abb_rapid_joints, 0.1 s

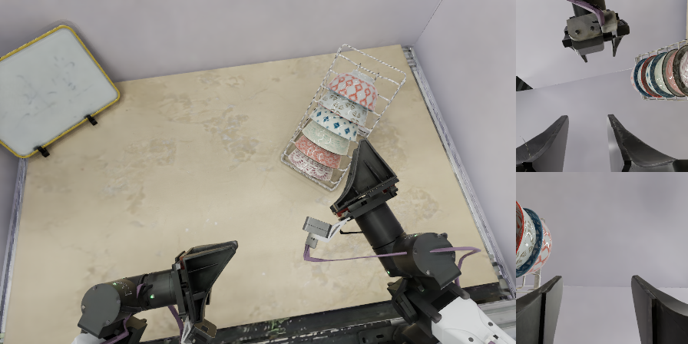R joints 22 57 19 45 3 -104, 336 -212 271, 94 33 11, -18 19 97, 59. L joints -33 77 15 70 55 104, 209 26 224, 3 -100 8, 34 -7 -94, 32. Camera 143 -16 738, 36 -4 -93, -15 -99 -1
T_ROB_R: MoveAbsJ [22.4,56.7,18.6,45.0,2.6,-104.2], vmax, fine, tool0;
T_ROB_R: g_MoveTo 58.5;
T_ROB_L: MoveAbsJ [-33.2,76.9,15.3,70.0,54.5,103.6], vmax, fine, tool0;
T_ROB_L: g_MoveTo 31.7;

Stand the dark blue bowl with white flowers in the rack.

T_ROB_R: MoveAbsJ [22.2,57.0,18.2,43.9,3.6,-104.0], vmax, fine, tool0;
T_ROB_R: g_MoveTo 59.7;
T_ROB_L: g_MoveTo 32.1;
